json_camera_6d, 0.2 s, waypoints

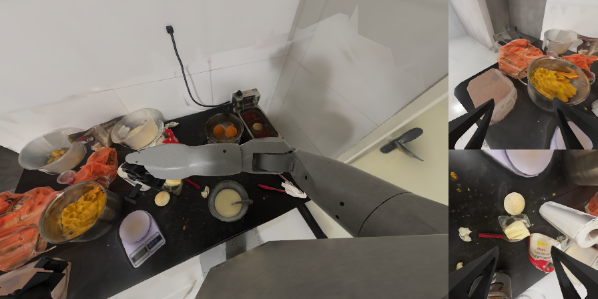R -312 137 630, -21 44 87, -92 -40 -2, 81. L -560 365 414, -83 -10 56, 42 -76 49, 89. Base. Head -20 58. Camera 834, 0 -54 -84
{"right": {"position": [-0.312, 0.137, 0.630], "rotation": [-0.340, 0.801, -0.493, -0.916, -0.402, -0.021], "gripper": 0.081}, "left": {"position": [-0.560, 0.365, 0.414], "rotation": [-0.376, -0.639, -0.671, 0.422, -0.763, 0.491], "gripper": 0.089}, "base": [0.000, 0.000, 0.000], "head": [-0.348, 1.005]}

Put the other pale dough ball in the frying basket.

{"right": {"position": [-0.329, 0.175, 0.658], "rotation": [-0.336, 0.798, -0.500, -0.930, -0.366, 0.040], "gripper": 0.082}, "left": {"position": [-0.560, 0.365, 0.415], "rotation": [-0.378, -0.639, -0.670, 0.421, -0.763, 0.490], "gripper": 0.089}, "base": [0.000, 0.000, 0.000], "head": [-0.348, 1.006]}
